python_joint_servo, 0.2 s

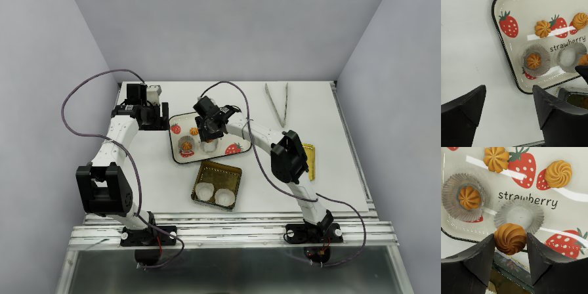R joints 47 133 119 -46 8 27, 378 89 90, 43 26 -86, 34 -93 -12, 42. L joints -1 89 76 -42 8 -1, 378 274 171, 56 -16 -81, -9 -99 14, 62. Camera -169 45 952, 50 -1 -86, -1 -100 0
right.servo_j([0.812, 2.315, 2.073, -0.809, 0.140, 0.468])
right.gripper.move(0.042)
left.servo_j([-0.018, 1.553, 1.326, -0.736, 0.143, -0.013])
left.gripper.move(0.062)

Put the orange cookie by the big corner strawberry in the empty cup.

right.servo_j([0.836, 2.362, 2.109, -0.806, 0.235, 0.432])
right.gripper.move(0.028)
left.servo_j([-0.021, 1.556, 1.325, -0.733, 0.144, -0.015])
